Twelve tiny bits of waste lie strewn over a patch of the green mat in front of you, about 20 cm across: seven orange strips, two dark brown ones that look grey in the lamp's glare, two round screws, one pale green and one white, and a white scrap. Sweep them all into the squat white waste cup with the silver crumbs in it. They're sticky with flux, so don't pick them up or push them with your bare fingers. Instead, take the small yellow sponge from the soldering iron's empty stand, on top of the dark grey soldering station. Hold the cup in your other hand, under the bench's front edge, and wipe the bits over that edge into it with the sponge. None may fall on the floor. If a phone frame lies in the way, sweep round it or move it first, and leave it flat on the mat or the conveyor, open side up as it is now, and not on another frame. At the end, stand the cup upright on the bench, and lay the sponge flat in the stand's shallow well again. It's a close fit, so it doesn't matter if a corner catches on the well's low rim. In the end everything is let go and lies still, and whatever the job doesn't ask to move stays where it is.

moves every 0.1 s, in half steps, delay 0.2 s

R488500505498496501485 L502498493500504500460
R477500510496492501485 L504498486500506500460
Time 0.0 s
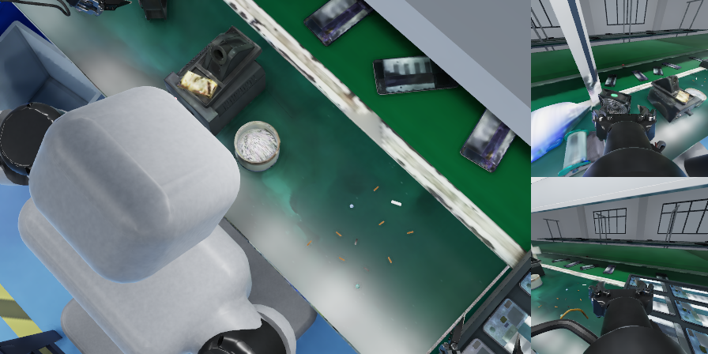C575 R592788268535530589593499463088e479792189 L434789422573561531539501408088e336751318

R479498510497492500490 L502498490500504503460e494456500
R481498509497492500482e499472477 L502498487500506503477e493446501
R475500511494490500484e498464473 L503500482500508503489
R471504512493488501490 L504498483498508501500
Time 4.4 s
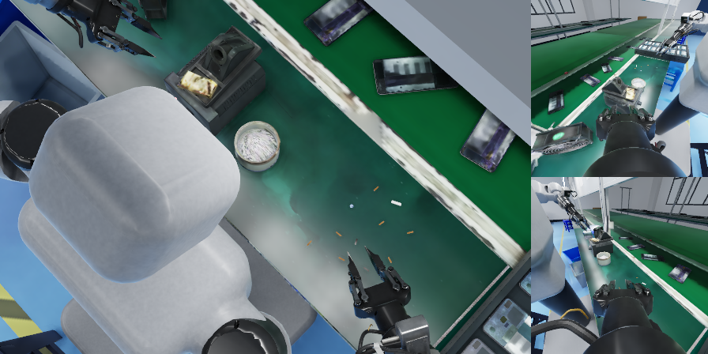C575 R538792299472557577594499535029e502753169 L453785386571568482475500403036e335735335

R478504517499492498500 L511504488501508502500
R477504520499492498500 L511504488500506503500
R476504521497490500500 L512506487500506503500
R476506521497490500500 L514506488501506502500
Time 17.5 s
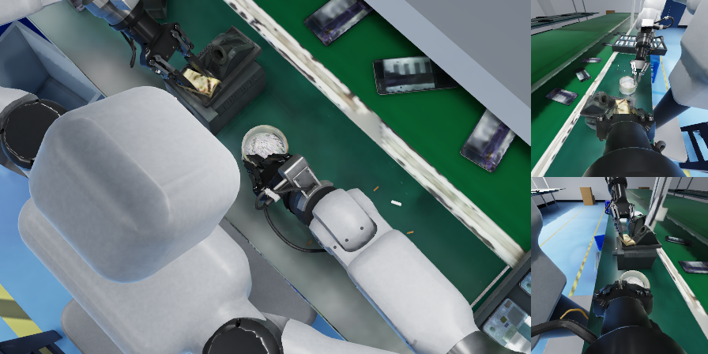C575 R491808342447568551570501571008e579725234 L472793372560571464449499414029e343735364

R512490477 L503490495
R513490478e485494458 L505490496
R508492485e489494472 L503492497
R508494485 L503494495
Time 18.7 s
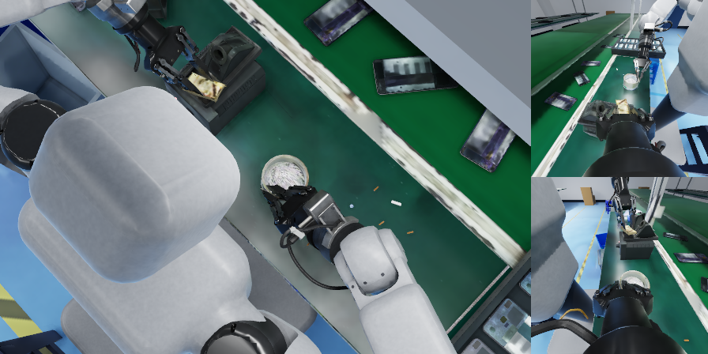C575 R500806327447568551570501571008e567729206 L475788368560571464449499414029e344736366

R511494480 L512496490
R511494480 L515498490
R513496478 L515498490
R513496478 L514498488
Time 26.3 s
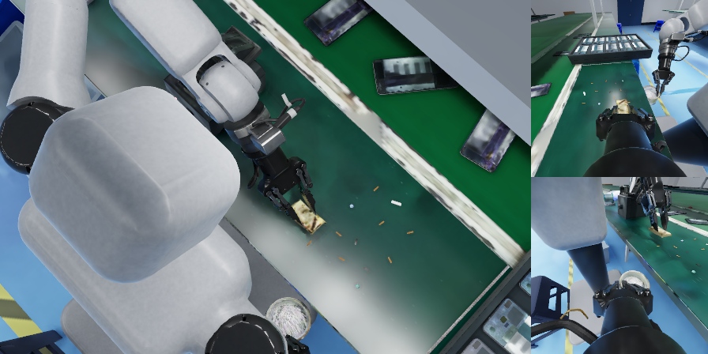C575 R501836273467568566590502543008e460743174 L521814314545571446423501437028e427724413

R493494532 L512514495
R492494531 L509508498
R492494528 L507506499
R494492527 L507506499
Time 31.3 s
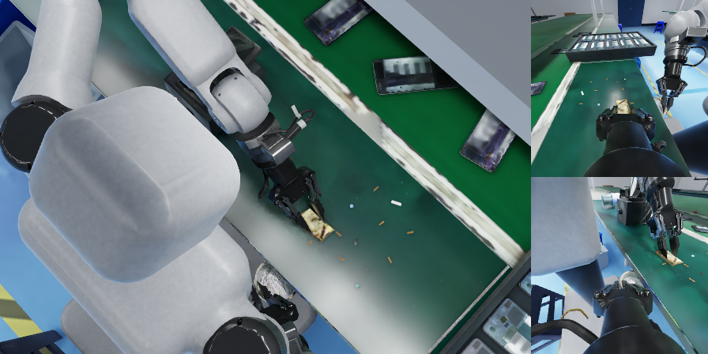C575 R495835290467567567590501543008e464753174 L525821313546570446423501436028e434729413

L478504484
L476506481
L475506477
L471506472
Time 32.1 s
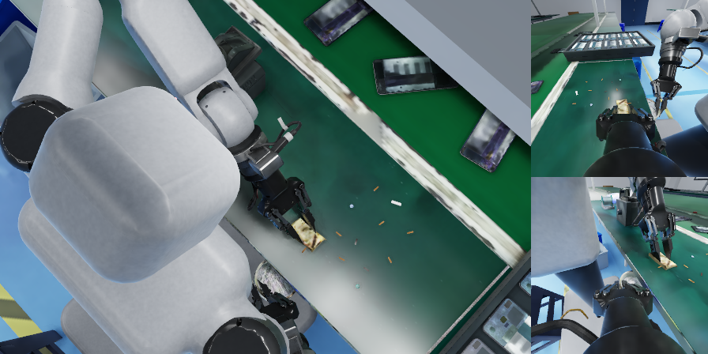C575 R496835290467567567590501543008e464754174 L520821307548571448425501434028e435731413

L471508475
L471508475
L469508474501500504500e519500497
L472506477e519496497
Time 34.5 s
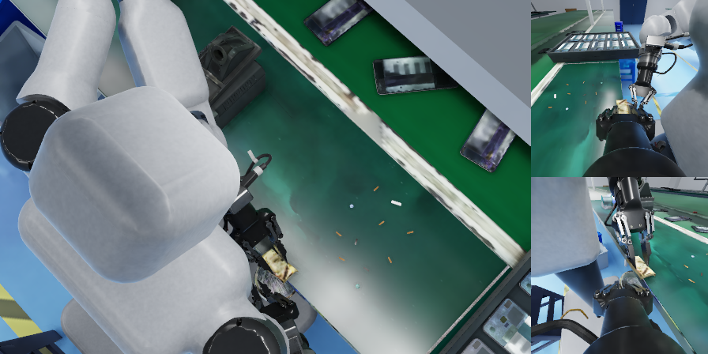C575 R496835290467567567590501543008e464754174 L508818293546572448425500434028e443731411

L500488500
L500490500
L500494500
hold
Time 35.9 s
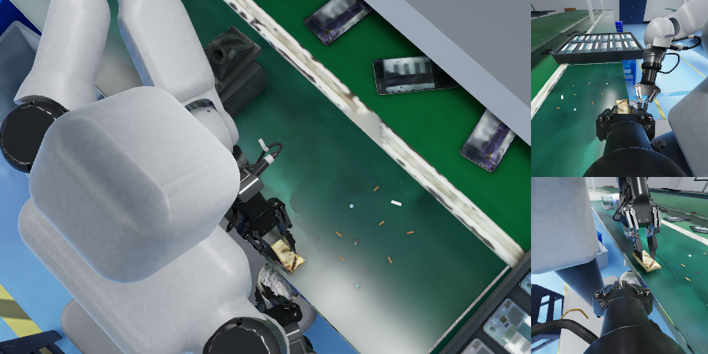C575 R497835289467567567590501544008e465754174 L512816298545572447425499434028e440726411

R508504488 L528498523
R508504491 L527500522
R506502492 L519498515
R505502493 L519498518499502498500
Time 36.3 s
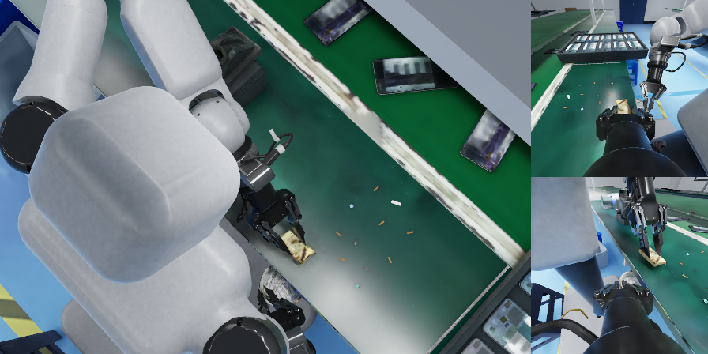C575 R499835287467567567590501544008e465753174 L517816302545572447425499434028e438725412

R505502493 L521498519
R505502493 L528502529
R505502493 L524502524
R505502493 L525500526
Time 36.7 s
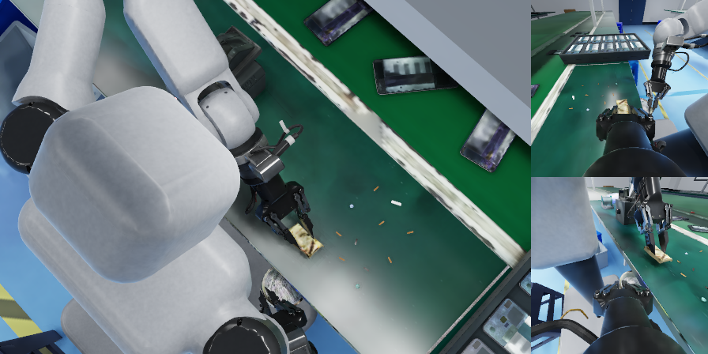C575 R499835287467567567590500544008e465753174 L520816305545571446424499435028e437724412

R505502493 L525500523
R505502493 L527500525
R505502493 L525500523
R503504495 L525498523
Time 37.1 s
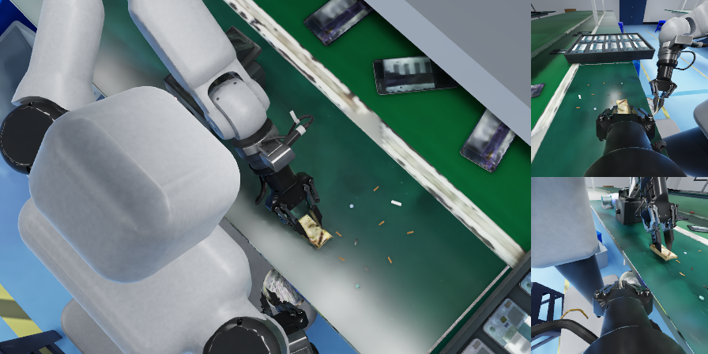C575 R500835286467567567590501544008e465753174 L524816309545571446424499435028e437723412

R502504496 L525498523
R502502496 L525498523
L525500523502502499500
L527500522
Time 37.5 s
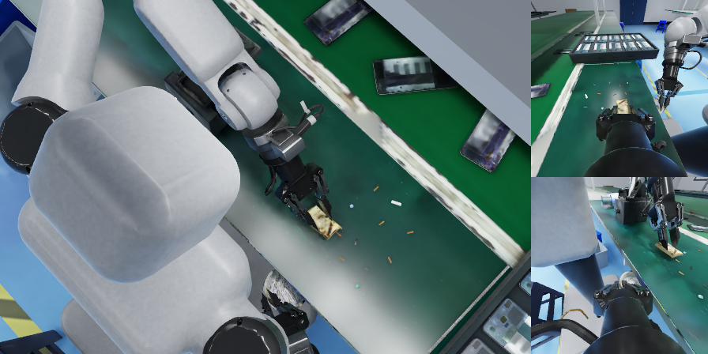C575 R500835286467567567590501544008e465753174 L529816314545571446424499435028e437722411

L528498523
L525498523
L525498523
L524500522
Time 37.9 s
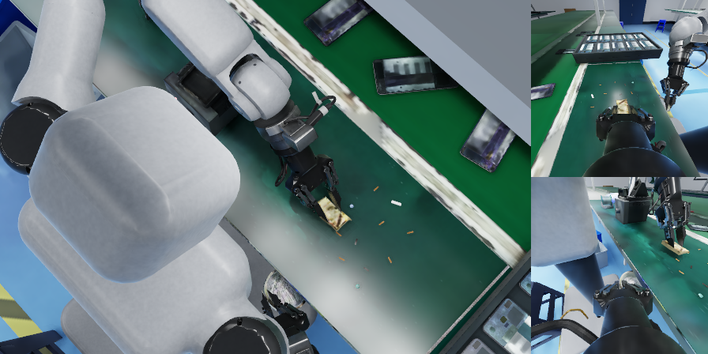C575 R500835286467567567590501543008e465753174 L533816317544571446423499436028e438721411

L525498523
L525498523
L527498522
L525500523
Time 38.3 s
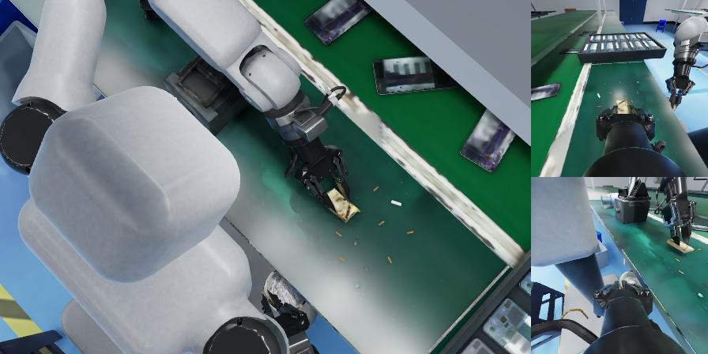C575 R500835285467567567590501543008e465753174 L537816322544571446423499436028e439721411

L525500523
L525500523
L524498522502502499500
L524498522
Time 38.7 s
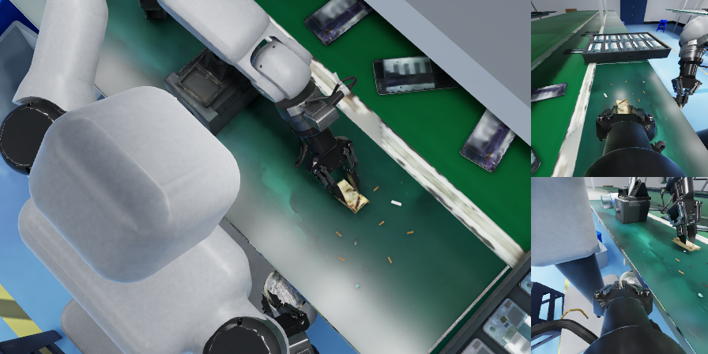C575 R500835285467567567590501543008e465753174 L542816326545571446423499436028e440721410

L525498523
L525500523
L525500523
L524500522
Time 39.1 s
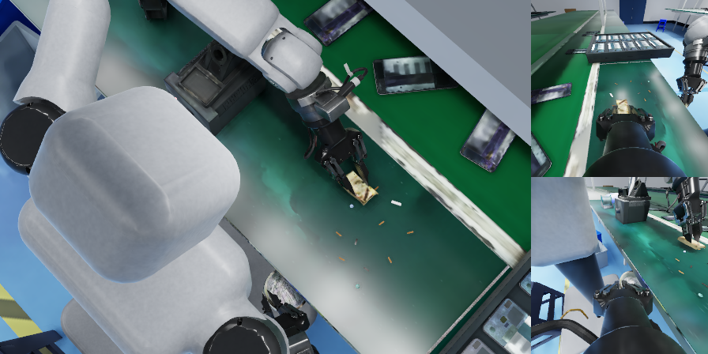C575 R500835285467567567590501543008e465753174 L546816331544572446423500436028e442721410

L524502522e508512501
L524502522e508514501
L520502517
L520506517500502500500
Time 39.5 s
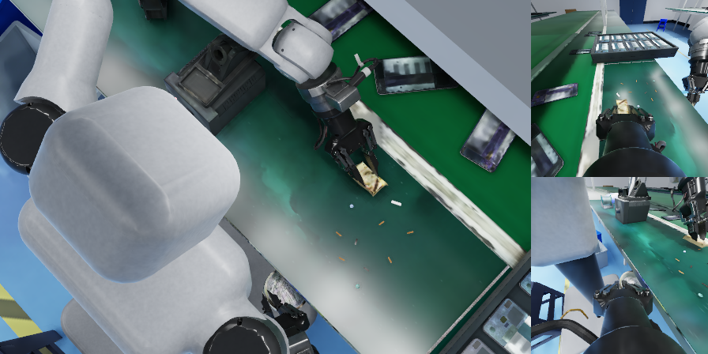C575 R500835285467567567590501543008e465753174 L550816334544572446423500437028e443721410

L520510517
L522512523
L520512520
L512520514
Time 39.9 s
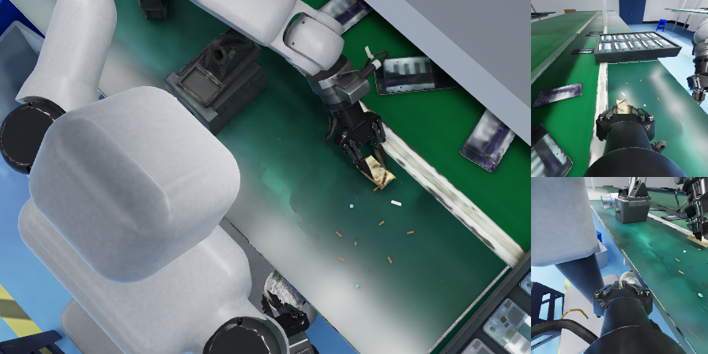C575 R500835285467567567590501543008e465753174 L555817338544571445422500437028e446723409

L504526505
L491522492
L484514485
L479508479500498500500
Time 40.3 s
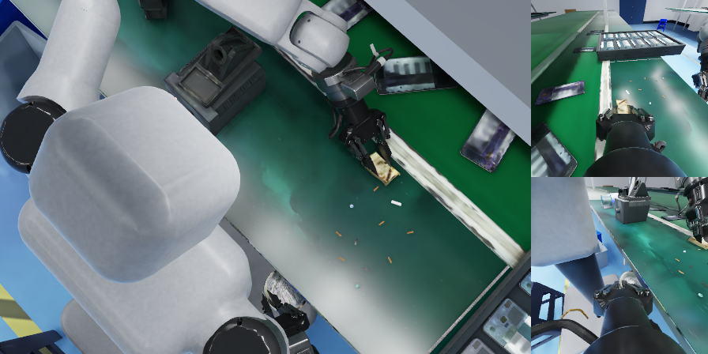C575 R500835285467567567590501543008e465753174 L556820339544571446422500437028e447724409

L478506477
L474506473
L474506473500498503500
L472506474
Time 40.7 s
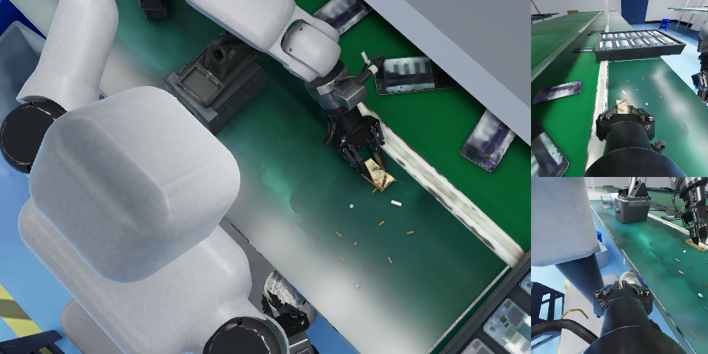C575 R500835285467567567590501543008e465753174 L553820336546571447423501436028e446725410

L472504471
L472506471
L472506471498498501500e488512505
L477506480e490512504
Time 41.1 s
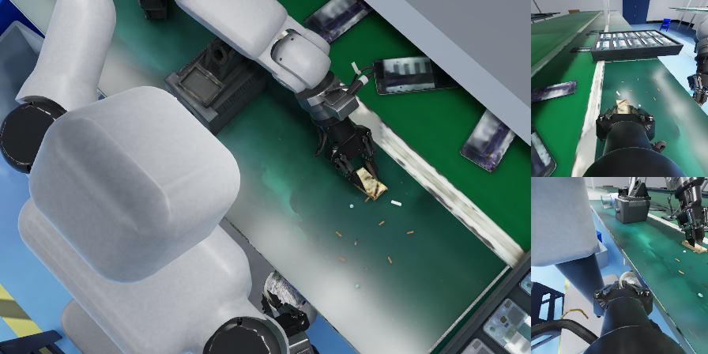C575 R500835285467567567590501543008e465753174 L549820331546571447424501435028e444725410

L478506477
L478506477
L474506473
L474506473
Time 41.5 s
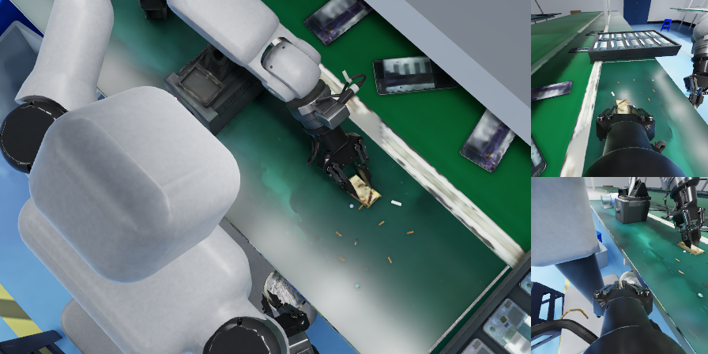C575 R500835285467567567590501543008e465753174 L546820328547571448425501434028e442726411

L480506480
L479506479
L478506477
L472506471
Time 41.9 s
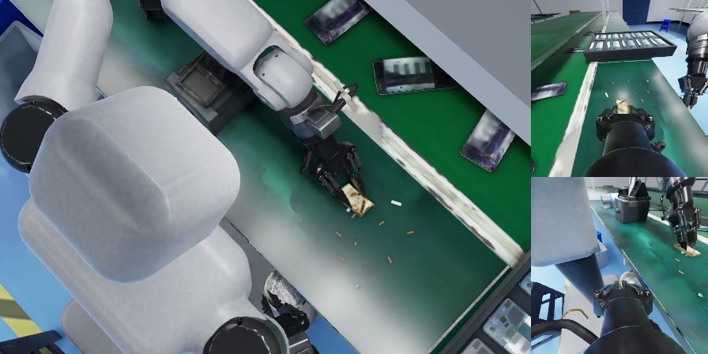C575 R500835285467567567590501543008e465753174 L543820324547571448425501434028e442726411

L472506471
L479506479
L480506480
L478506477
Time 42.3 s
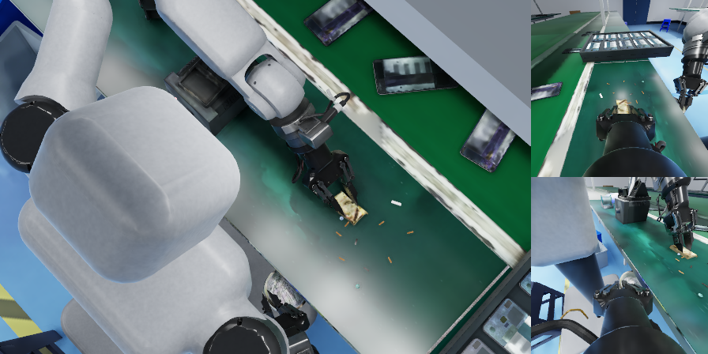C575 R500835285467567567590501543008e465753174 L540820320547571448425501434028e442727411

L474504473
L472506471
L480506480
L479506479
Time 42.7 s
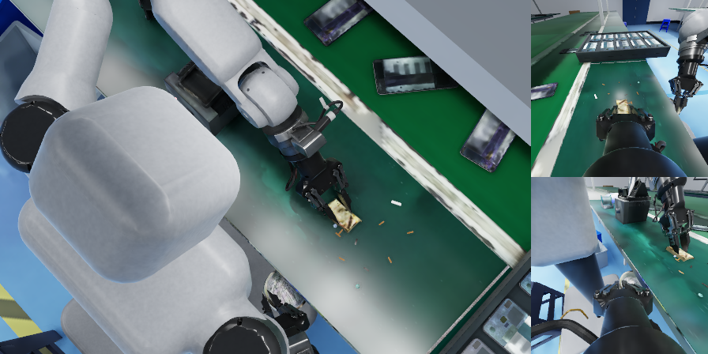C575 R500835285467567567590501543008e465753174 L537820316548571448425501434028e442727411

L476506476
L471504470
L471506470500504503500
L478506477
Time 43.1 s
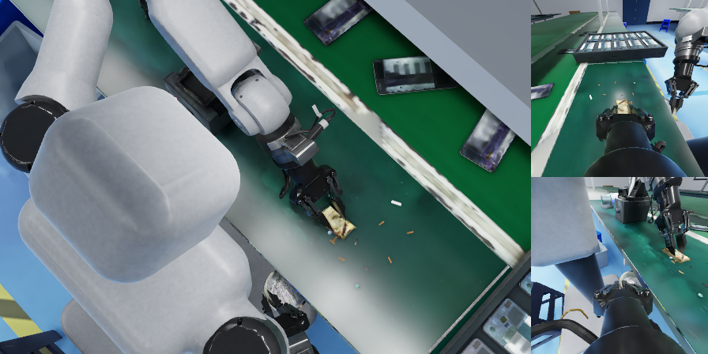C575 R500835285467567567590501543008e465753174 L534820312548571448425501433028e442728411

L480506480
L478506477
L472504471
L471506470498504504500
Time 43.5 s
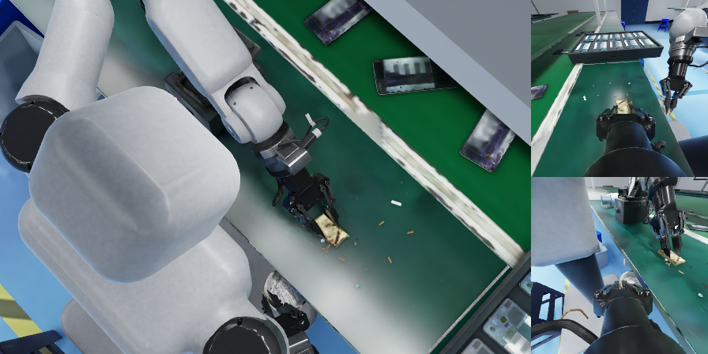C575 R500835285467567567590501543008e465753174 L531820309547571448425502434028e443728411

L478506477
L480506480
L476504476
L472504471498504501500
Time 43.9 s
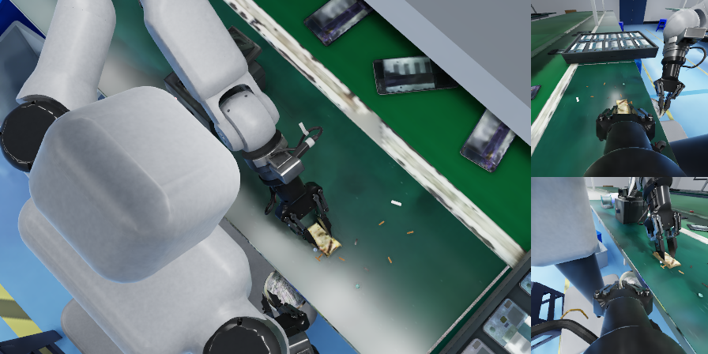C575 R500835285467567567590501543008e465753174 L528821305546571447424501435028e444729411

L471504470
L480506480
L477506480
L476506478500502503500e515496495
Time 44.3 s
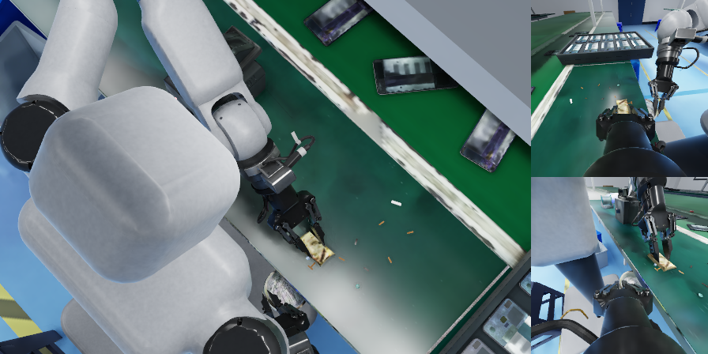C575 R500835285467567567590501543008e465753174 L524820300545571446423501436028e445730411

L471504472e517496496
L476506478501504502500
L476506478
L476506478500504503500
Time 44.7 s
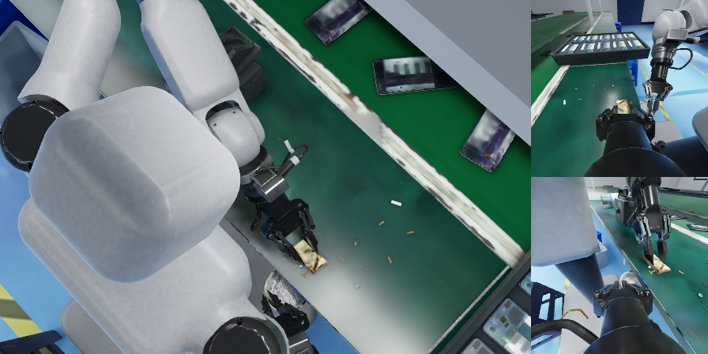C575 R500835285467567567590501543008e465753174 L521820297545571446423501437028e447730410

L473504475
L474506480
L476504478500504503500
L477504480
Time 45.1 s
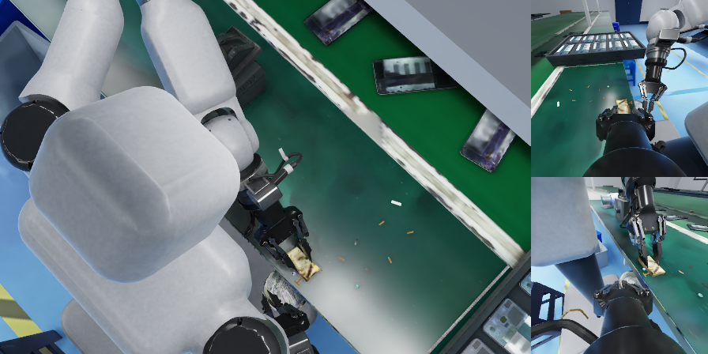C575 R500835285467567567590501543008e465753174 L518820293544571445422501438028e449731410

L480504483
L481502485
L483502486
L485500486500504500500e512492495
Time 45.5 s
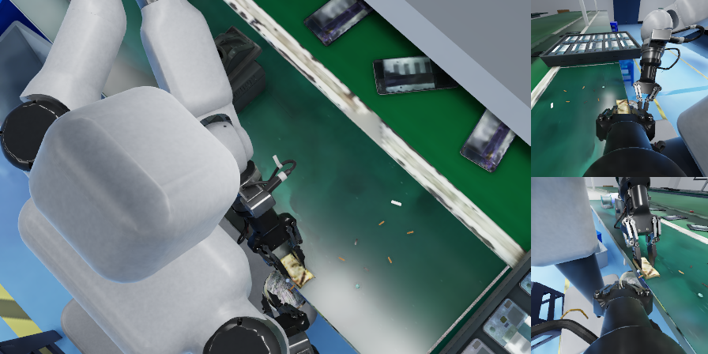C575 R500835285467567567590501543008e465753174 L515821290543571445421500439028e450732409

L487500488e512488495
L492498494
L496494498
L499490498
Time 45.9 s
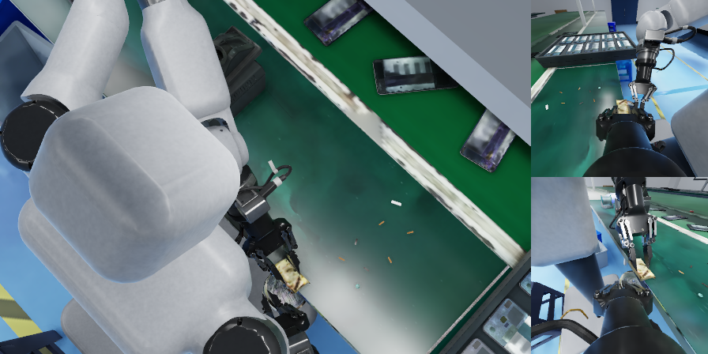C575 R500835285467567567590501543008e465753174 L513820288542572444420500440028e452731409

L499488498
L500490500
L500490500
L500492500
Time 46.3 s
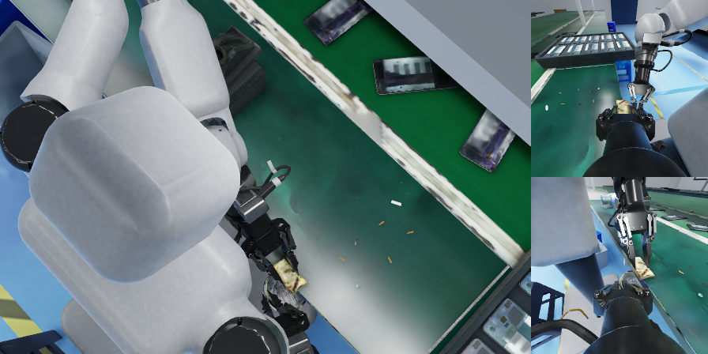C575 R500835285467567567590501543008e465753174 L512819288542572444420500440028e452730409

L500492500
L500492500e503482497
L500490500e503480497
L499490498
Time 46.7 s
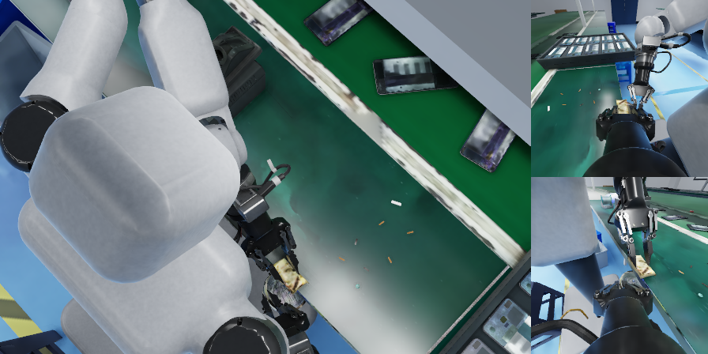C575 R500835285467567567590501543008e465753174 L513817288542571444420500440028e451728409

L499494498
hold
hold
hold
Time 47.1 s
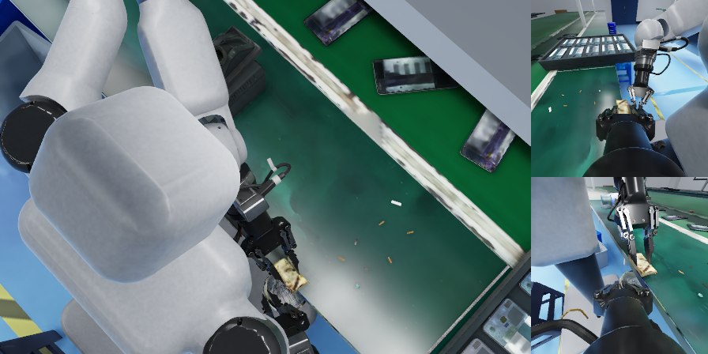C575 R500835285467567567590501543008e465753174 L513816288542572444420500440028e451726408

hold
R503500497 L509500508
R506500495 L517500514
R506500495 L526500520
R506502495 L526500520
R505500493 L528500520
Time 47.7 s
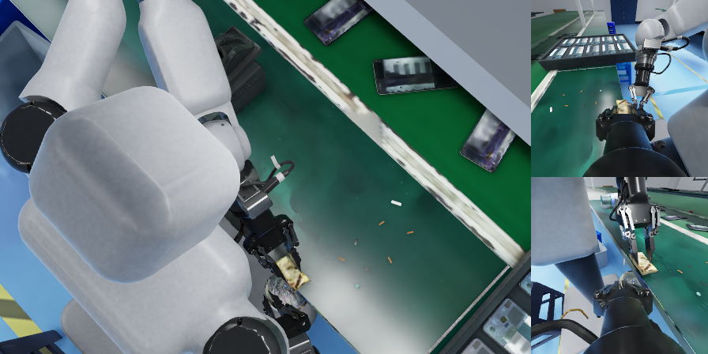C575 R501835285467567567590501543008e465753174 L514816289541572444420500440028e451725408

R506500492 L530500522
R506500492 L530498522
R508502493 L530498522
R508502493 L530498522
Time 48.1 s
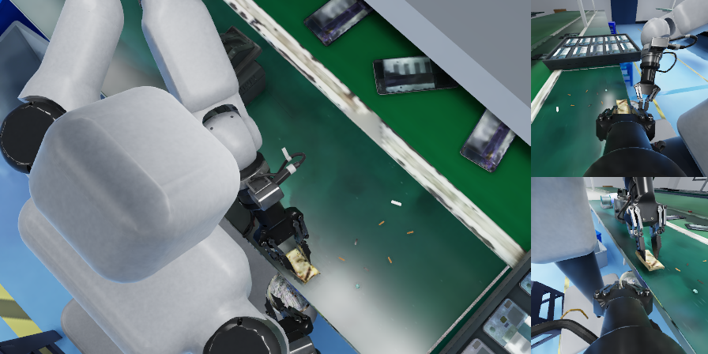C575 R502835284467567567590501543008e465752174 L518816293541572444420500440028e450724409

R508500493 L527500522
R508500493 L527500522
R508500493 L530500522
R506500492 L530500522
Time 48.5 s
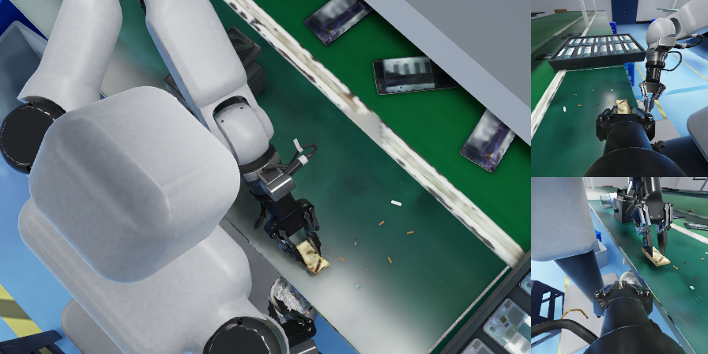C575 R504835282467567567590501543008e466752173 L523816297541572444420500440028e449723409

R505500493 L530500522
R505500493 L528500520
R506500495 L530500522
R508502493 L528498520
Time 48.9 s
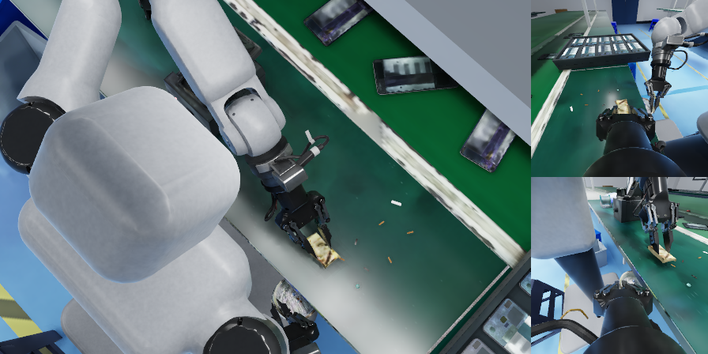C575 R505835281467567567590501543008e466752173 L528816301542572444420500440028e449722409

R505500493 L526498520
R505500496 L526500520
R503500497 L528500520
R503500497 L528500520
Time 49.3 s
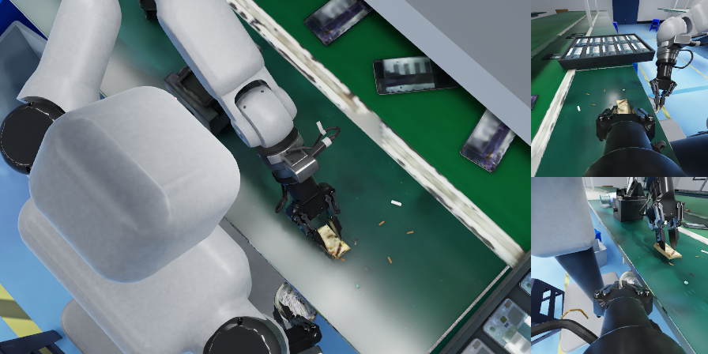C575 R506835280467567567590501543008e466752173 L533816304542572444420500440028e449721408

R503500497 L528500520
R503500497 L527500522
R503500497 L527500522
R503500497 L528500520
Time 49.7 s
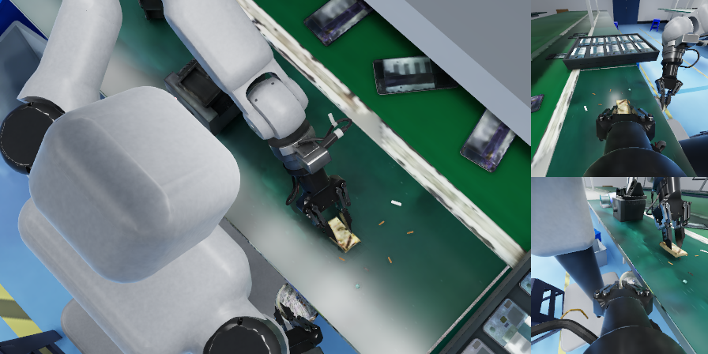C575 R506835280467567567590501543008e466752173 L537816308542572444420500440028e449721408

L526500517
L526498520
L526498520
L530500522
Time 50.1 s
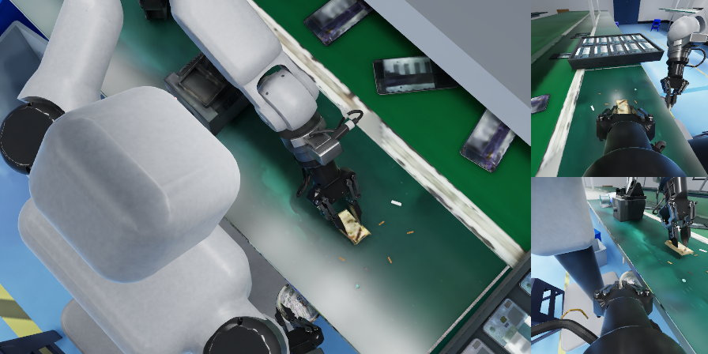C575 R507835279467567567590501543008e467752173 L542816311542572444420500440028e450721408

L528500520
L528500520
L527500519500502500500
L527500522e506512500
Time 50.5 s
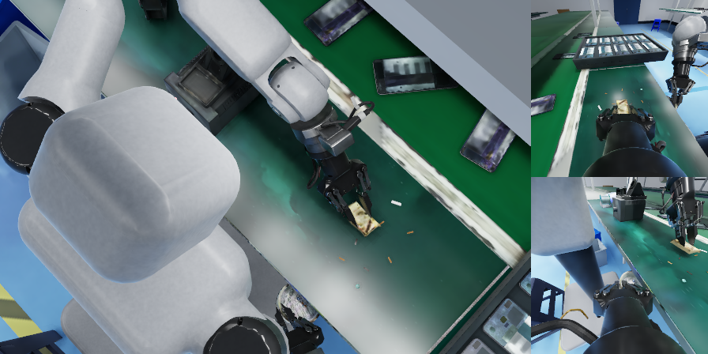C575 R507835279467567567590501543008e467752173 L546816315542572444420500440028e451721407

L527500522e503512500
L524502519
L524502519
L526502520
